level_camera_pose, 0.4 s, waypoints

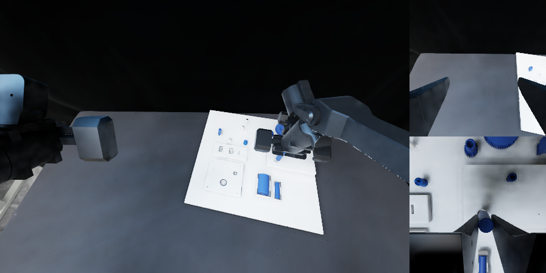R 226 467 270, 5 97 24, 98 0 -22, 13. L -225 243 199, 4 60 80, 100 -1 -4, 86. Camera 537, -2 81 58, 100 2 0
R556617318505597524598500478013 L444561300504560580600499496086

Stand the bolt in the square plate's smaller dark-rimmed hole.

R553613316505597524598500479007
